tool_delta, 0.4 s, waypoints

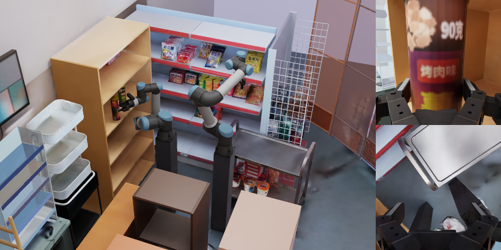R 412 1969 3263, 0 100 1, 47 1 -88, 85. L -599 2181 3247, -81 0 -58, -58 0 81, 64. Camera 2003, 0 59 81, 100 0 0

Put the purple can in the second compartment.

R500500500 L492526531493500500490
